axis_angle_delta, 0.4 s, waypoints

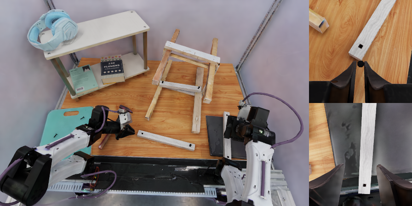R 163 -354 127, 56 -10 -82, -17 -99 0, 55. L 184 113 70, 24 -88 -42, -96 -27 3, 8. Camera -173 15 846, 57 -1 -82, 3 -100 3

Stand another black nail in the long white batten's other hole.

right position: 0.0 0.0 0.0; rotation: 0.09 0.88 0.47 0.1; gripper: 5.4
left position: 0.1 -0.4 0.9; rotation: -0.51 -0.76 -0.40 2.5; gripper: 0.0
